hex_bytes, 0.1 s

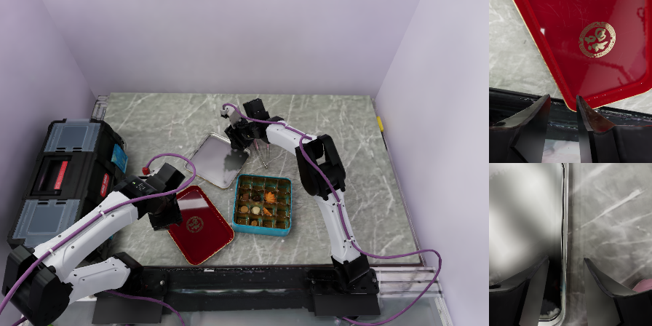R -6 958 668, -61 71 35, 50 0 86, 37. L -183 865 318, 3 97 26, 94 -11 32, 29. Camera 979, 2 86 52, 100 -3 0

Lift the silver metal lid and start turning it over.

7F47F980780A8057F99A0800800800800800800ADC
